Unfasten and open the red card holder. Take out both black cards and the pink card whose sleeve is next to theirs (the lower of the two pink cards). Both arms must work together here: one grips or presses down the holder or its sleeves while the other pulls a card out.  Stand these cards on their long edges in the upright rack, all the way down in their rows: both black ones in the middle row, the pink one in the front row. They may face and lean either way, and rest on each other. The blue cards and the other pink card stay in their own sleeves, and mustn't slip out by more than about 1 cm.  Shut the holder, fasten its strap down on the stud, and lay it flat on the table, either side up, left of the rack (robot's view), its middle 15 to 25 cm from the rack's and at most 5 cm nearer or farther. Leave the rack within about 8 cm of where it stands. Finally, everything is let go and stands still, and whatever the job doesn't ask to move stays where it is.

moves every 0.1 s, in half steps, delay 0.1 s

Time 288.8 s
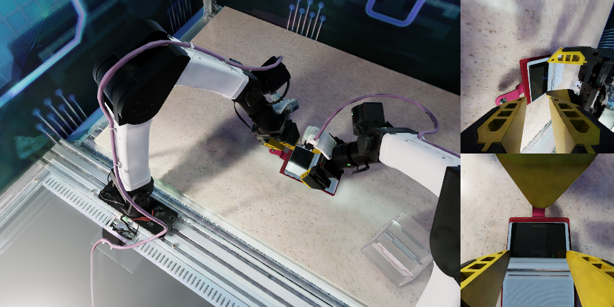C561 R549674338448582524545502589084 L537665346559574467565433465035

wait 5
R502498499
R502494499
R502492499502500501500
R502488499
R504486499504500501500
R506484498
R507482496
R509478496506502500500
R507480494
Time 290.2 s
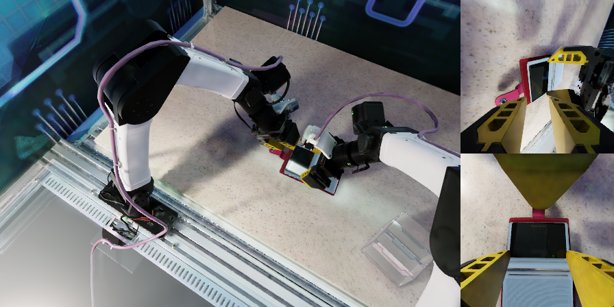C561 R549674338448582524545502589084 L537665346559574467565433465035

R505480495
R504480493
R506480492
R506480492
R506480492
R505482495
R504486499
R502494501
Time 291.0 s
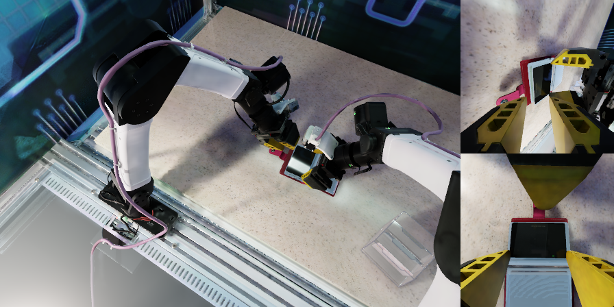C561 R549672337448582525545501589084 L537665346559574467565433465035

hold
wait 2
R501498502500500500505
hold
hold
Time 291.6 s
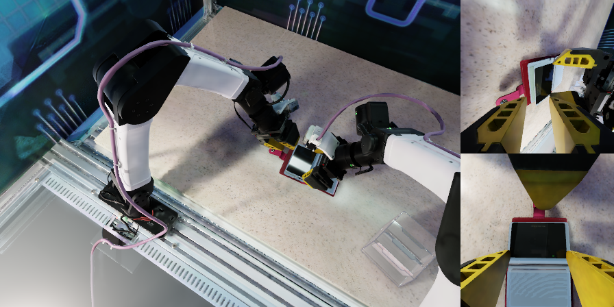C561 R550671337448582525545501589084 L537665346559574467565433465035

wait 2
R502498501503500505500 L509506496
R502498501505500511500 L516510492498498501500
R504498499508500516500 L524514488
R504498499511498518500 L529516491499496496500
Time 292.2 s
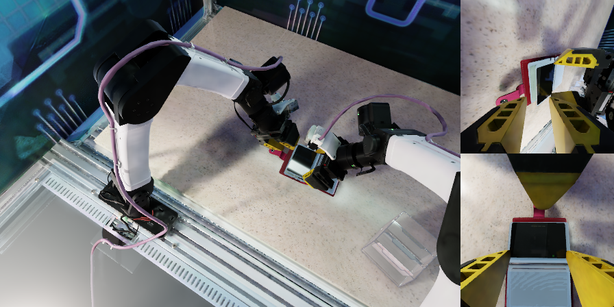C561 R550671337445579527546502589084 L537666345558574466566433467035

R502498499513498519500 L536514488501498496500
R501496502513498519500 L540510487502498493500
R499496502510498514500 L543508489505498495500
R497496503508498508500 L545504490505498495500
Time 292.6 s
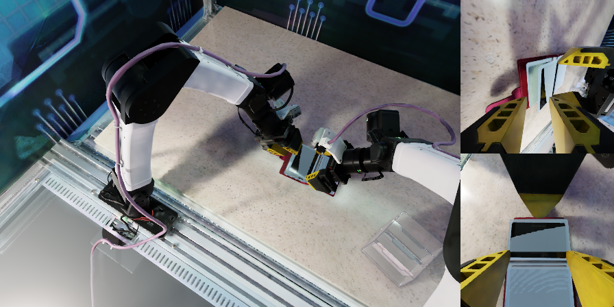C561 R551671336438573530546503589084 L540669343558573465566432468035

R495496503505498503500 L544502495507496494500
R495498503 L545500497507496494500
R497498503 L547500498507498494500
R497498503 L547502496507498494500
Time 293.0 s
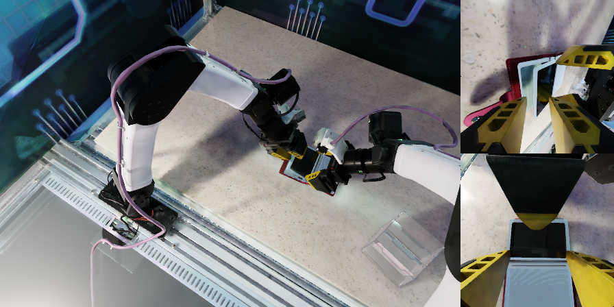C561 R551671337437571531546502589084 L542670341558573465567432469035

L545506497507498494500
L543510497507500494500
L530512503506498498500
L517522504505496503500
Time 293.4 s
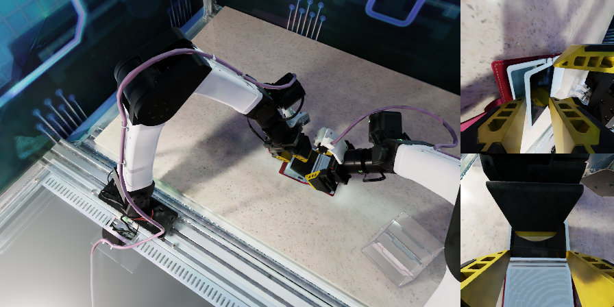C561 R551671337437571531546502589084 L545671339559573465566432468035

L505534503504496509500
L496544501505496513500
L487554499505496517500
L483562496504496522500
L478568495504496524500
L478568495504496524500
L474572494503496526500
L469576493503496528500
L467580492504494530500
L463584491502494532500
L461590492502494532500
L458590490503494534500
L461590492503494534500
L461590492503494534500
L459590492503494534500
L459590492503494534500
L459590492503494534500
L461590492503494534500
L459590492503494534500
L459590492503494534500
R504500499499500496500 L461590492503494534500
R508498498498500492500 L458590490503494534500
R512498497497500490500 L461590492503494534500
R515498494495500489500 L461590492503494534500
R519498493494500485500 L459590492503494534500
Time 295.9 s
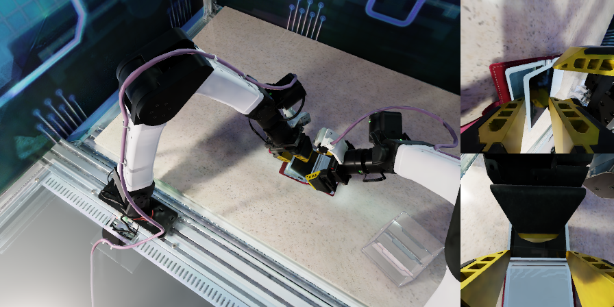C561 R551671337437571531546502589084 L545671339559573465566432469034

R520500491492500484500 L459590492503494534500
R522500490492500484500 L459590492503494534500
R524502488492502486500 L461590492503494534500
R524504488493502487500 L461590492503494534500
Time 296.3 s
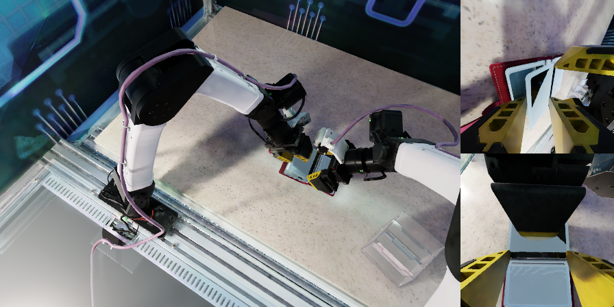C561 R552671336439573530545501589084 L545671339559573465566432469034

R525506485493502489500 L461590492503494534500
R527506485493502489500 L459590492503494534500
R528506482493502489500 L459590492503494534500
R530506482493502489500 L459590492503494534500
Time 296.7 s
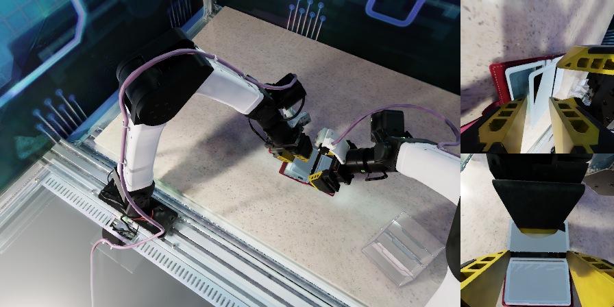C561 R553671336439573530545501590084 L545671339559573465566432469034

R530506482494502491500 L459590492503494534500
R532508481494502491500 L459590492503494534500
R532508481494502491500 L461590492503494534500
R532506481496502493500 L461590492503494534500
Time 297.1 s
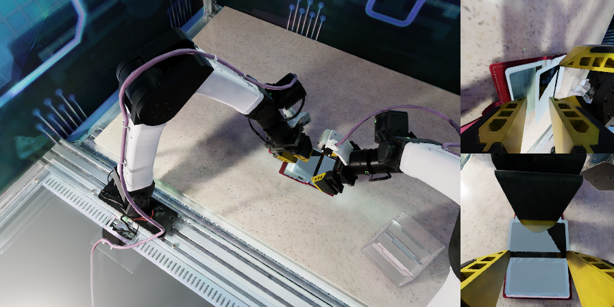C561 R555671335439574529544501590084 L545671339559573465566432469034

R532506481497502495500 L459590492503494534500
R536506478498502499500 L459590492503494534500
R540504477499502502500 L459590492503494534500
R540504477499504504500 L457590493503494534500
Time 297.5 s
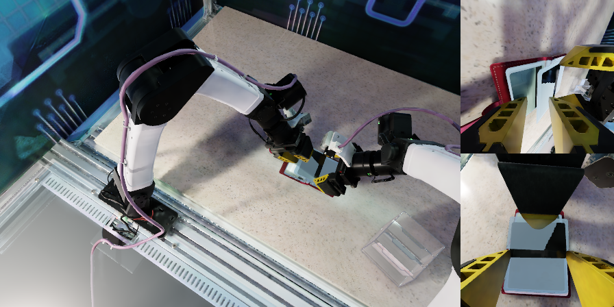C561 R557671334438572530543500590084 L546671339560572465565431469034

R538502478500504506500 L455590493503494536500
R532498479501504510500 L455590493503494536500
R530496480501504510500 L455590493503494536500
R528494482501504512500 L453590494503494536500
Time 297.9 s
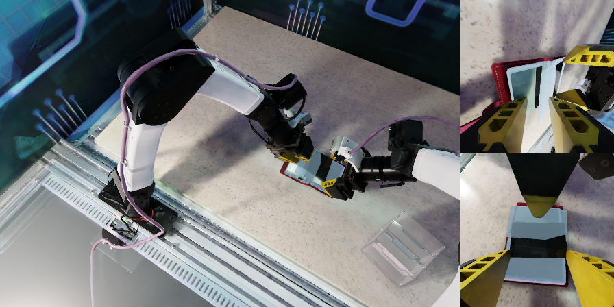C561 R561672332436570531543499590084 L546671339560572464565430469034

R527494483502504514500 L453590494506494538500
R527492485502504514500 L453590494504492538500
R527492485502504514500 L453590494504492538500
R525492483499504513500 L451590494504492538500
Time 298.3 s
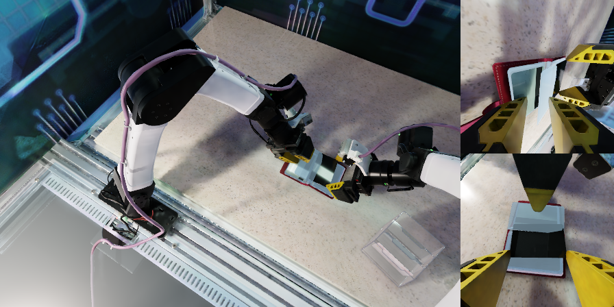C561 R564672331433566534544499590084 L547671339560571464564430468034

R525492483499504511500 L451590494504492538500
R523492484498504509500 L451590494504492538500
R517494479494502508500 L451590494504492538500
R506494474490500509500 L451590494504492538500
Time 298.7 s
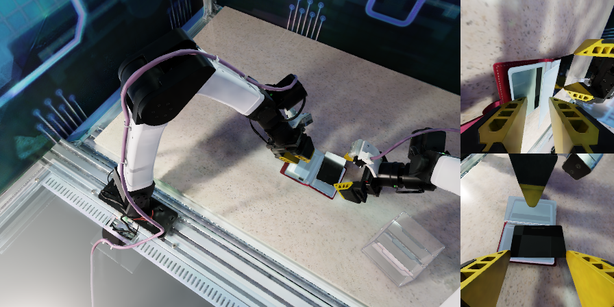C561 R569670331433563538545494589084 L547671339560571464564430468034

R503496470486500508500 L451590494504492538500
R501498473486502508500 L451590494504492538500
R495498472484502508500 L451590494504492538500
R493500473482502509500 L451590494504492538500
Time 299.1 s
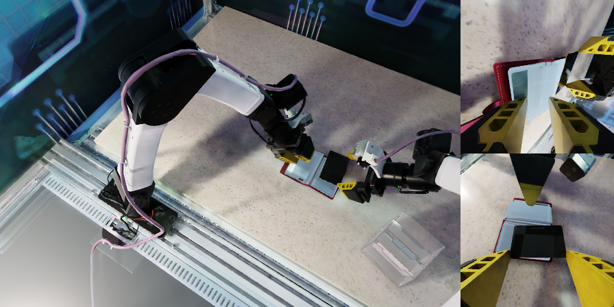C561 R570670332433563539544491589084 L547671339560571464564430468034

R491500473482502509500 L451590494504492538500
R492502471482502511500 L451590494504492538500
R493502473482502509500 L451590494504492538500
R494502477484502508500 L451590494504492538500
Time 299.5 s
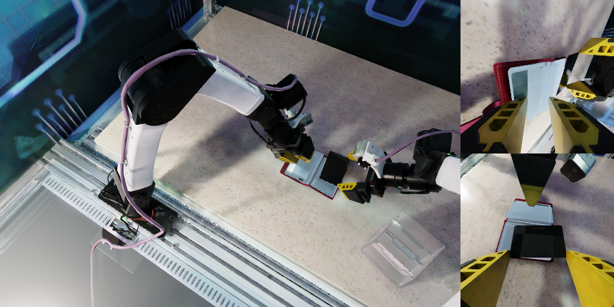C561 R570670330432563538545495589084 L547671339560571464564430468034

R493502481487502505500 L451590494504492538500
R495500489491500504500 L451590494504492538500
R498500494494500502500 L451590494504492538500
L451590494504492538500
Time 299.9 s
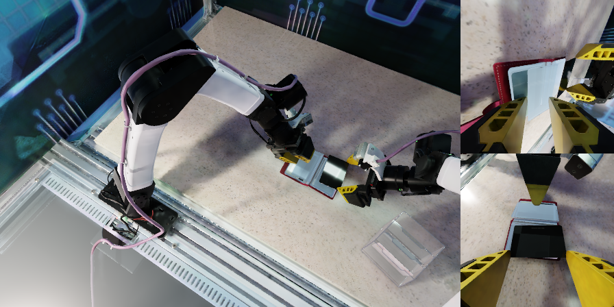C561 R569670328431563535545500589084 L547671339560571464564430468034

L451590494504492538500
L451590494504492538500
L451590494504492538500
L451590494504492538500
